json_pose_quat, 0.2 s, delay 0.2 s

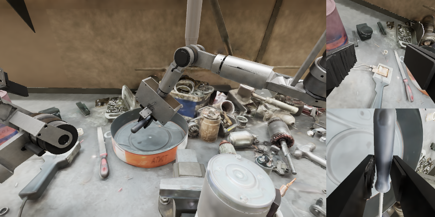R 703 65 106, 29 41 -87, 50 71 50, 22. L 597 418 265, 78 1 -62, 20 -95 24, 72. Base. Camera 207 4 441, 87 -2 -49, -2 -100 1
{"right": {"position": [0.703, 0.065, 0.106], "rotation": [0.078, 0.292, 0.921, 0.247], "gripper": 0.022}, "left": {"position": [0.597, 0.418, 0.265], "rotation": [0.065, 0.889, 0.145, 0.430], "gripper": 0.072}, "base": [0.000, 0.000, 0.000]}

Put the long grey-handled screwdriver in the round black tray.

{"right": {"position": [0.710, 0.102, 0.038], "rotation": [0.073, 0.282, 0.925, 0.245], "gripper": 0.000}, "left": {"rotation": [0.065, 0.889, 0.145, 0.429]}, "base": [0.000, 0.000, 0.002]}
